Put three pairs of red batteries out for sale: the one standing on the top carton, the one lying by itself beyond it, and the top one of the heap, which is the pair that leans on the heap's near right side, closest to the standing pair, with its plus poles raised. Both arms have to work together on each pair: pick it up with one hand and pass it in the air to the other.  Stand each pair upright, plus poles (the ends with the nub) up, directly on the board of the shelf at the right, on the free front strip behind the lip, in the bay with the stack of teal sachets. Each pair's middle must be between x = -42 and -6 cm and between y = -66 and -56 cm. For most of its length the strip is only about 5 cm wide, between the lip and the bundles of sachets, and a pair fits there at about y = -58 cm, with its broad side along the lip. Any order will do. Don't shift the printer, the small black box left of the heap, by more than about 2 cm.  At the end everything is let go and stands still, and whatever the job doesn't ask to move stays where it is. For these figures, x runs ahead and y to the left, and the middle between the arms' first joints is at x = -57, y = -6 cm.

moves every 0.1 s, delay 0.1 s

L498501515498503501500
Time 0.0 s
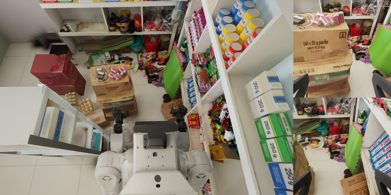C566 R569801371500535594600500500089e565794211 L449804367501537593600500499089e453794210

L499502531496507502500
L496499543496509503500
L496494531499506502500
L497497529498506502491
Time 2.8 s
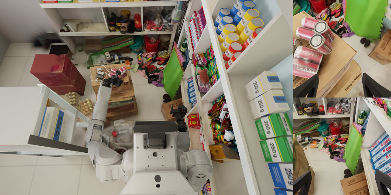C566 R569801371500535594600500500089e565794211 L441813443540571557580502441061e411779302

L492494523498504502492
L493500520497503501495
L496498517498503501500
L498496515499503501500
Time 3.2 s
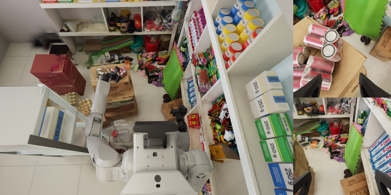C566 R569801371500535594600500500089e565794211 L437812450541574553578502437053e411772311

L501496512
L502497510499502500500
L501500509499502501500
L500499510499502501500
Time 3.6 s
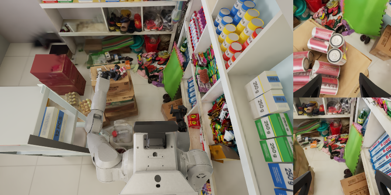C566 R569801371500535594600500500089e565794211 L437812453542575551576501435053e412769316

L501497510499502500500
L501497507
L501497504
L502499501
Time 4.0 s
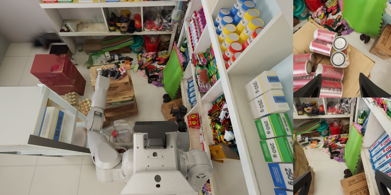C566 R569801371500535594600500500089e565794211 L437811456543575550575501434053e413767319

hold
hold
L505511505499503502500
L507521511497505502500
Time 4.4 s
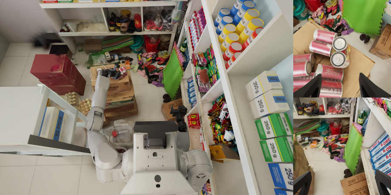C566 R569801371500535594600500500089e565794211 L437813456543576549574501433053e415766321

L506514510498504501500
L508507511499503500500
L507508511499503501500
L502510510
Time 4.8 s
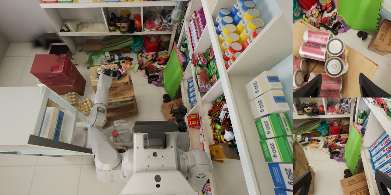C566 R569801371500535594600500500089e565794211 L439821459544578544571500429053e420763326

L505508508
L507507506
L506507505500501500500
L503504504
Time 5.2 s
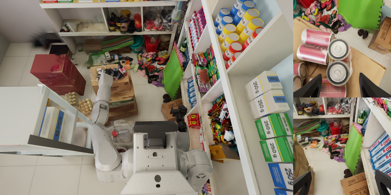C566 R569801371500535594600500500089e565794211 L441824461544578544570500429053e424760331

L502503504
L502502505
L504504504
L505505504
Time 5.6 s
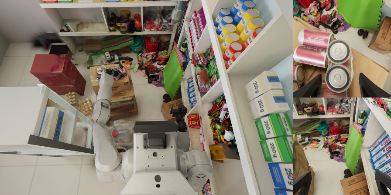C566 R569801371500535594600500500089e565794211 L442826462544578543570500429053e427759333

L504503503
L501500503500500500467
L499498502500500500467
L499498501500500501480
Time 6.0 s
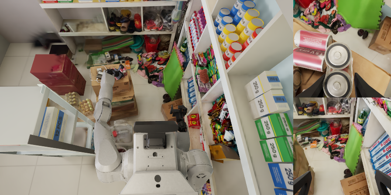C566 R569801371500535594600500500089e565794211 L443827463545578543570499428035e429758334

L499499501500500501485
L498500500500500501486
L499499500500500500486
L499499501
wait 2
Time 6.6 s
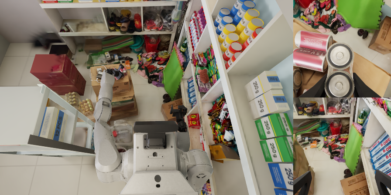C566 R569801371500535594600500500089e565794211 L443827463545578543570500428034e429758334

hold
R490500504503495498500 L501486498
R480499509505490497500 L503474495
R477501510505488496495 L504464493
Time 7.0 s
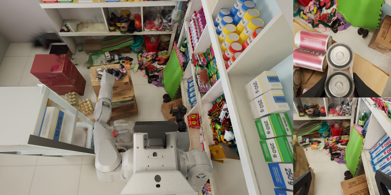C566 R564800372494532595600499506089e567794212 L445824462543580542569500428034e426759332

R482499510506490495495 L498463492
R487499508505492496500 L497471493501500500490
R484500508504491496500 L505478487503506501490
R480500510506489496500 L514482480505511502490
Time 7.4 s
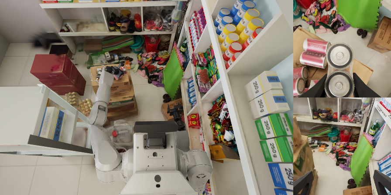C566 R558800375484526595598493518084e574794214 L445811459543579543568502427034e418762326

R476499512507488495494 L521487473507515504490
R478499512507488495494 L522495469508517505490
R487499507504493497500 L512500479505511503490
R488499508504493497500 L511498480505511503490
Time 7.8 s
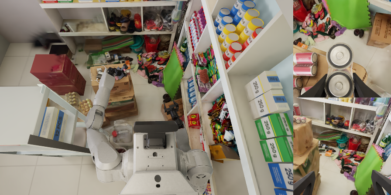C566 R548799378470518594594487533079e580795219 L455808449548578540551512415034e412765320

R482499509505490496500 L517494478507514504490
R485501507504492496500 L513492483505510503490
R488498509505493496494 L514494482505511502490
R483499510506491496494 L518495477507514504490
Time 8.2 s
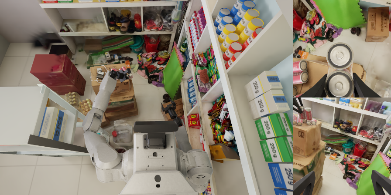C566 R543799381462514591589481541077e584796224 L460807443550578538537521410034e408767315

R486502507503493497500 L513495482505511503490
R487498509504493497500 L514496481505511503490
R483497509506490496500 L518495477507514504490
R486501507504492496500 L514494482505511503490
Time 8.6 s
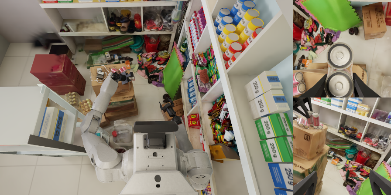C566 R535799383450510586582474550073e587797230 L467805434551578536519531407034e404767312

R488499509504493496494 L514494481505511502490
R483498510506491496494 L518492478508514503490
R486501507504492497500 L513494482506510503490
R487498509505493497500 L515495482505511503490
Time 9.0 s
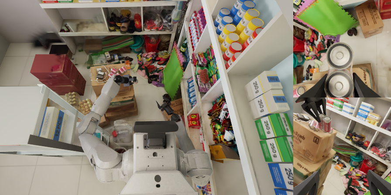C566 R528800386442508581575468558067e591798237 L474803427554578533502538407034e401767310

R483498510506491496500 L519495477506514504490
R486502507504493497500 L514495482505511503490
R487498509504493497495 L515494481505511502490
R483497510506490496495 L518493478507514504490
